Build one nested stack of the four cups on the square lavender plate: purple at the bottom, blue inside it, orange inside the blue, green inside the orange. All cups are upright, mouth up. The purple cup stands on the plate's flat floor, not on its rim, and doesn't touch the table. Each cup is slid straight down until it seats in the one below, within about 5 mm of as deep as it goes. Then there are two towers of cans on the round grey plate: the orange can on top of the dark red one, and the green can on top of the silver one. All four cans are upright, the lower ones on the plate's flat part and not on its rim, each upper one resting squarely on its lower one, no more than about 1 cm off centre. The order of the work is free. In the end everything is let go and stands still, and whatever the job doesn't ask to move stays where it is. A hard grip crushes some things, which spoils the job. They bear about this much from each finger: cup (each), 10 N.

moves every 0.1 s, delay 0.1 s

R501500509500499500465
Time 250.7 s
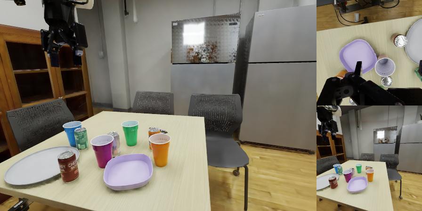C515 R434502365500600490408504538086e415413255

R503500517501499500465
R506500539502498500468
R509500559502497500478
R511511567502495500488
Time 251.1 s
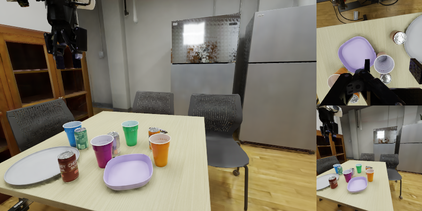C515 R434502370500600492408503538059e416413259

R512524568501494500500
R511549559501494500500
R511567549501494500500
R509580536501494499500
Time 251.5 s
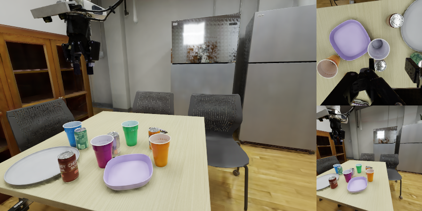C515 R436509387499600495406501535052e420412275

R508585526502493499500
R507588517502493499500
R506588510503493499500
R505585506503494499500
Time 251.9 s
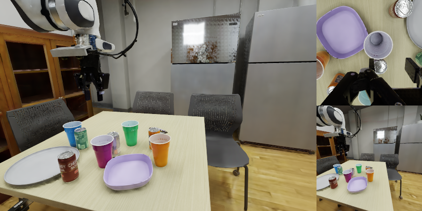C515 R438535395499600496405500531052e424415292

R505582504503494499500
R506571503502495499500
R506560502502495499500
R506543502502496499500
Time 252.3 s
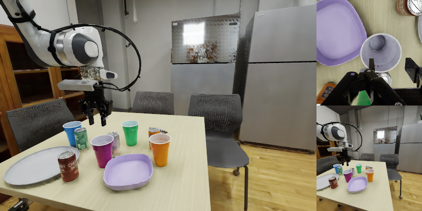C515 R437559396499600498404500527052e427420306

R506529502502497499500
R506514501502497499500
R506504501501497499500
R506499501501497499500
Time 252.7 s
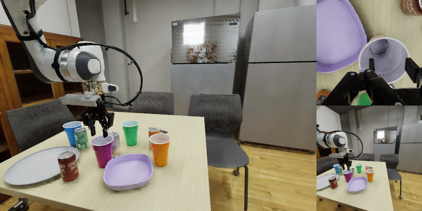C515 R437569396499600499403499526052e428424313

R506497501
R506497501
R506497501
R506497501
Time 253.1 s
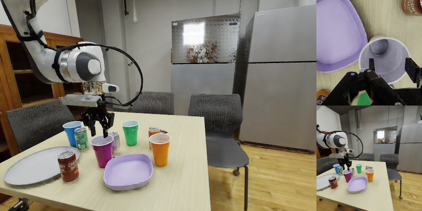C515 R438569396499600499403499525052e429424313

R504497501
R502498500
hold
hold
